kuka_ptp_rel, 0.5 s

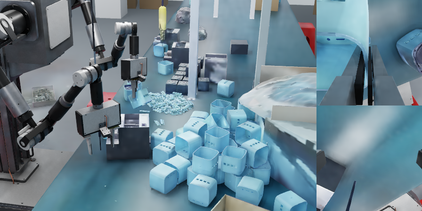R joints 119 -88 -72 -108 -8 137 21, 395 -412 112, 1 3 -100, -69 -72 -3, 82. L joints -114 -111 142 -100 -14 119 -47, 416 7 147, 3 -21 -98, -29 -94 19, 2. Camera 850 -1698 881, -17 90 -41, 98 19 0

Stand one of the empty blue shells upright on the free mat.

L: PTP_REL {A1 -0.13, A2 -2.46, A3 -9.75, A4 6.67, A5 -15.40, A6 18.59, A7 -20.28}
L: GRIP(0.0)
